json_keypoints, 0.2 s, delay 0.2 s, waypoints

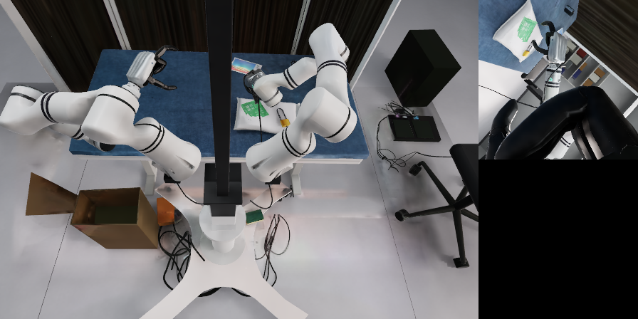R 433 -106 86, -11 5 -99, 94 33 -9, 63, tips -20 86 129, -31 137 143, -33 83 89, -45 83 72, -61 80 64. L 327 170 309, 27 -90 -33, 67 -7 74, 103, tips 5 68 142, 14 159 143, 23 84 90, 37 81 76, 53 79 68. Camera -391 -16 955, 51 -3 -86, 1 -100 4
{"right": {"points": [446.5, -112.7, 205.5, 394.0, -120.2, 90.2, 471.5, -92.8, 82.7], "thumb": [-19.8, 85.7, 129.0], "index": [-31.2, 137.4, 143.4], "middle": [-32.6, 82.9, 88.6], "ring": [-45.2, 83.4, 72.2], "little": [-61.3, 80.0, 63.8]}, "left": {"points": [294.6, 278.2, 348.7, 368.3, 165.5, 354.7, 286.4, 174.2, 263.4], "thumb": [4.5, 68.5, 141.7], "index": [13.7, 159.4, 143.3], "middle": [23.2, 83.9, 89.7], "ring": [37.1, 81.1, 75.5], "little": [53.5, 78.7, 68.2]}}

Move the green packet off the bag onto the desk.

{"right": {"points": [437.5, -108.7, 204.2, 378.9, -141.4, 87.3, 482.6, -75.6, 81.6], "thumb": [-22.7, 73.5, 137.6], "index": [-29.4, 154.4, 142.4]}}
